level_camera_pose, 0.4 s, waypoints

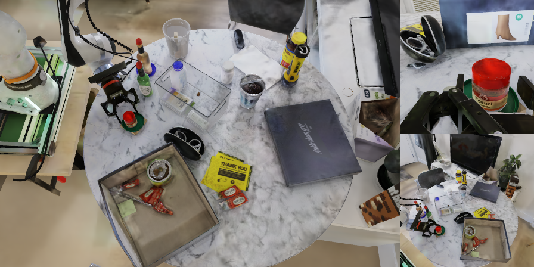R -273 923 532, 49 23 -84, -87 8 -49, 68. Camera 974, 0 89 45, 100 0 0
R432731383549523416413508451068

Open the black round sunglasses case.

R428702386549523416413508451068
